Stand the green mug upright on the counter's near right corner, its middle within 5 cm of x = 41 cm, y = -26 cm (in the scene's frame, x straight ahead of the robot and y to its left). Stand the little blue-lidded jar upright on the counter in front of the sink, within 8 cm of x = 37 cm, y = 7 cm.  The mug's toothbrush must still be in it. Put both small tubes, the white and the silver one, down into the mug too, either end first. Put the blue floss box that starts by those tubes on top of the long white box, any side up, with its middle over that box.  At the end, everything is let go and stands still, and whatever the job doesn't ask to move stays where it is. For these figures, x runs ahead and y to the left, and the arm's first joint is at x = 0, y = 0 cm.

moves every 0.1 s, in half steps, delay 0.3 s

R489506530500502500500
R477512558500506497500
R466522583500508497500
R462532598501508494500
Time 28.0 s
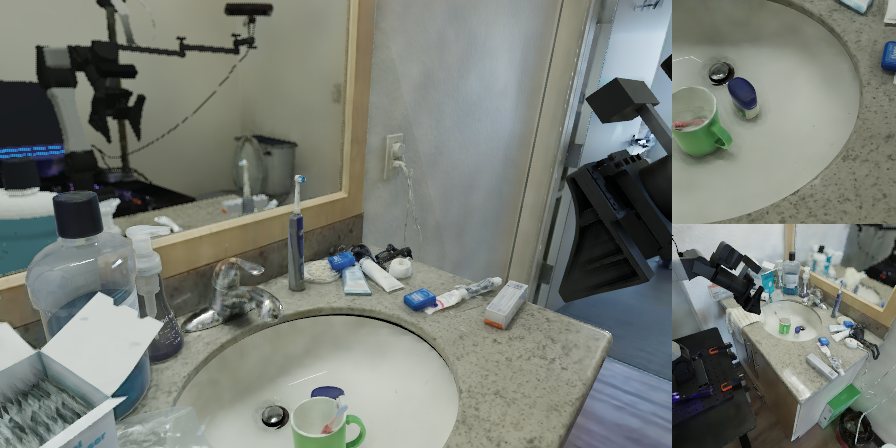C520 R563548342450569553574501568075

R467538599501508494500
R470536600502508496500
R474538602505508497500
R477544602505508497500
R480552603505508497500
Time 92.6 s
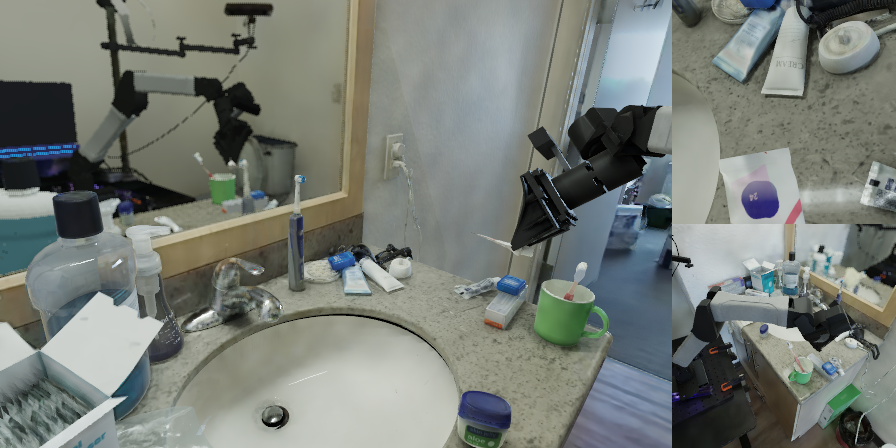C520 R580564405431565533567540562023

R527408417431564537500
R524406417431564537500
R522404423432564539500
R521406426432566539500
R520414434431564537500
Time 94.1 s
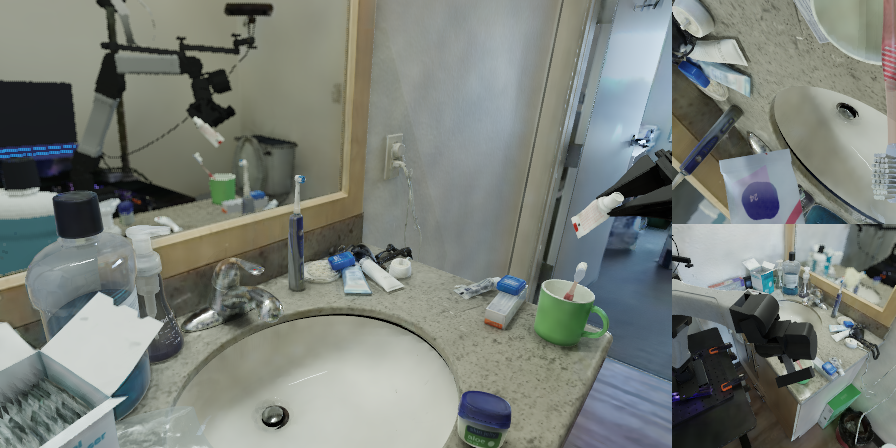C520 R595540386430566528509547412022

R530522532425554529500
R524528520445540522500
R518530514462528515500
R510528503480516509500
R506530501492510506500
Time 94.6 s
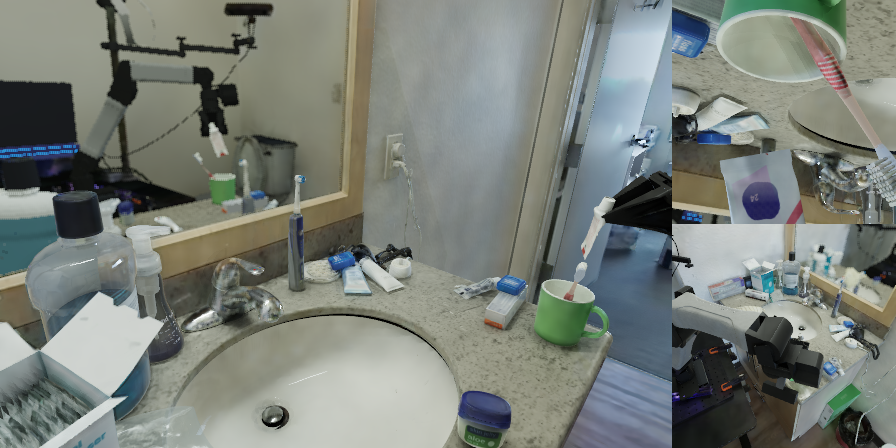C520 R601548394428566520474501404022

R506520501498506504500
R505502504506504501500
R506480505510502500500
R505476504510502500500
R504474499508502501500
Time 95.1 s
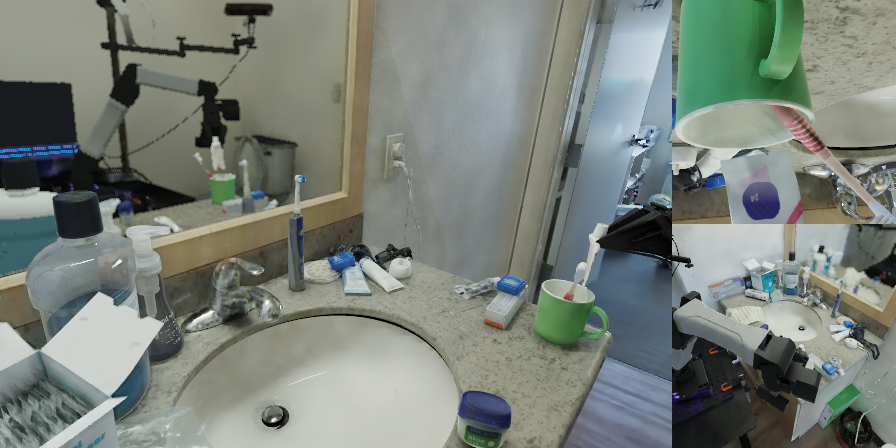C520 R601557394427566516468487406022

R504476499506502501500
R503476498506502501500
R505474497506502501500
R503474498506500501500
R503476498506500501500
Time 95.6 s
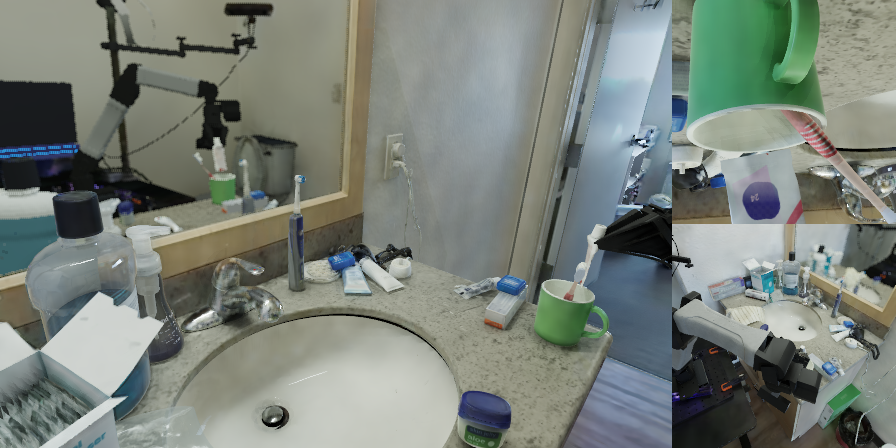C520 R602558395427566518467489406022

R500476497506500501500
R499478496
R498482497
R499490498
hold
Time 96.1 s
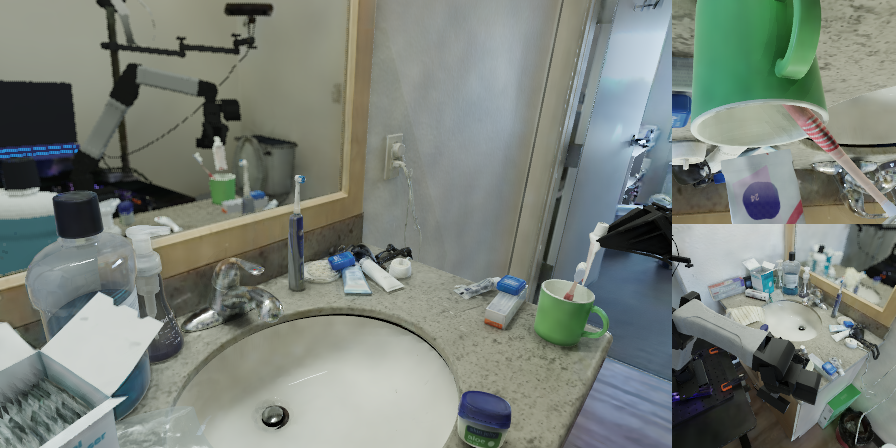C520 R602555394427565520467490406022

R500504500
R500506500
R500506500
R500506500
R501506502
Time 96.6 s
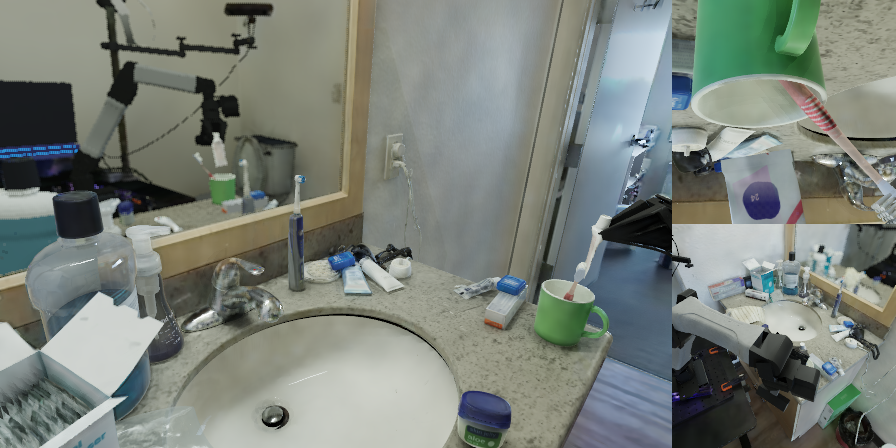C520 R602554394426565520467491406022

R500506500
R500506500
R500506500
R501506502
R498518501500500497500
R498530501
R498546501
R498552501501500494500
R500558503504500495500
R499560506505500494500
R502550506505500494500
R503544508508500494500
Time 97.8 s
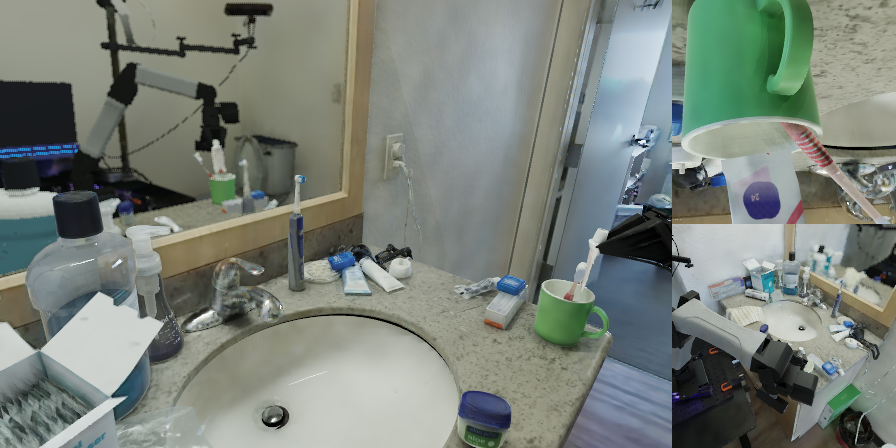C520 R602561394426565519467489406022

R503540508508500494500
R501544504504500495500
R501538504504500495500
R502532506504500495500
R502534503
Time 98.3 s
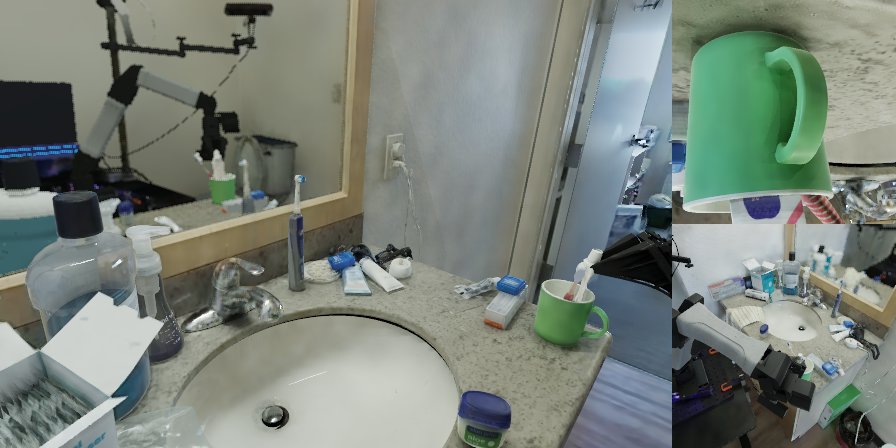C520 R602568393426565520467491406022

R501536502
R500540500
R500540500
R501536502
R501532502
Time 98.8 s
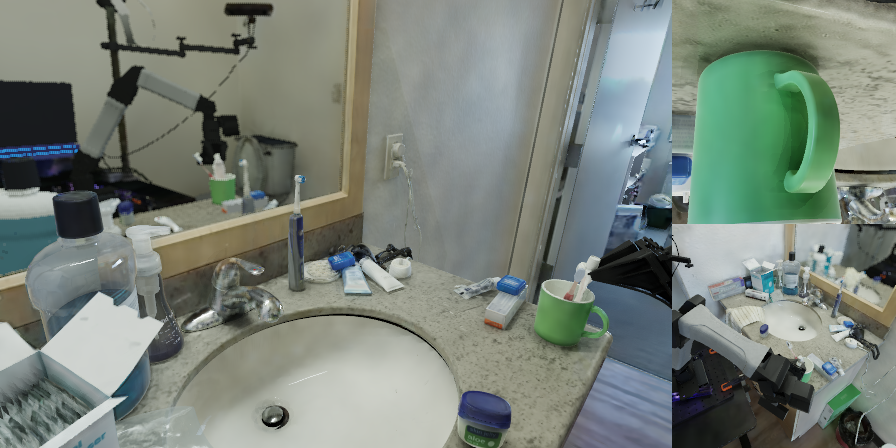C520 R602571394427565521467493406022

R501530502
R502530499
R500530497
R500530497495500496500
R502526499495500496505
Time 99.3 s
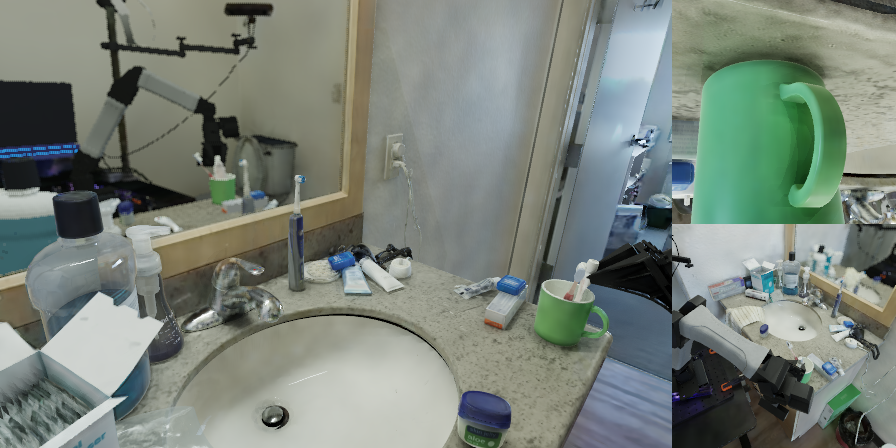C520 R602571394427565522467494406022

R501520502
R500510500
hold
hold
hold
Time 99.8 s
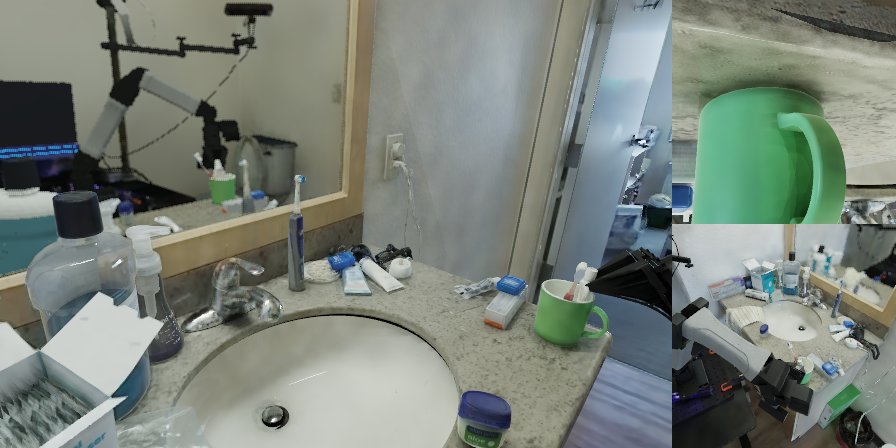C520 R603575394428566521466493406022

hold
R497498500501500502514
R500498500501500502510
R500498500500500500506
R498496501500500500495
R498494501
R498496501
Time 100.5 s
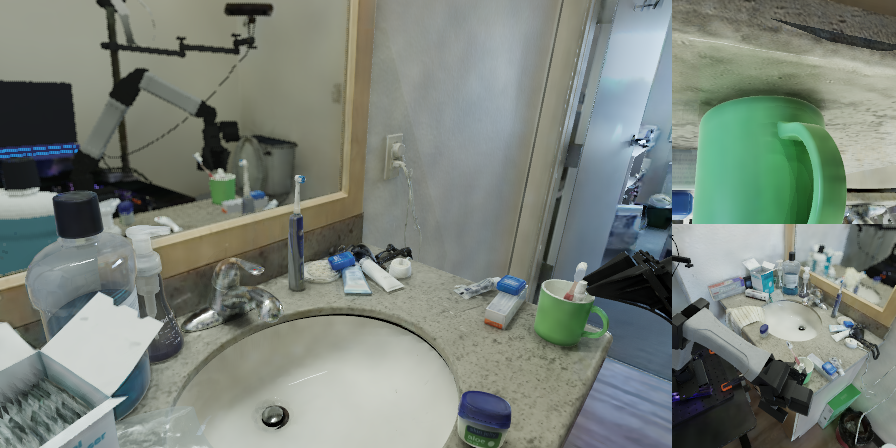C520 R603576394428567521466493406026

R498496501
R498496501
R503460500
R506424501
R508392501
R510378497
